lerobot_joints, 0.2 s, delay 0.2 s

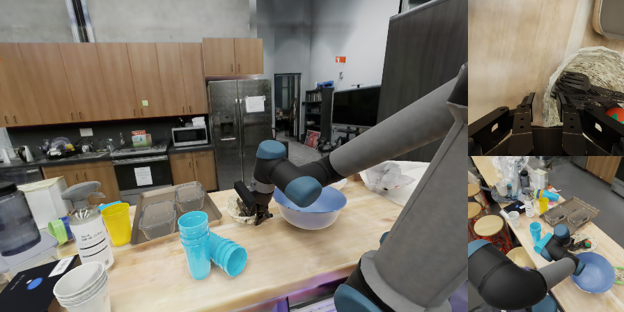R joints -221 -104 142 -149 -91 -86, 380 -155 48, 26 -25 -93, 67 -65 36, 28. Camera 236 423 435, 32 -91 -25, -95 -32 -7
{"j1.pos": -220.5, "j2.pos": -104.1, "j3.pos": 142.0, "j4.pos": -149.3, "j5.pos": -91.3, "j6.pos": -86.4, "grip.pos": 33}

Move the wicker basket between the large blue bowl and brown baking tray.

{"j1.pos": -220.4, "j2.pos": -109.5, "j3.pos": 140.0, "j4.pos": -142.0, "j5.pos": -91.3, "j6.pos": -86.3, "grip.pos": 39}
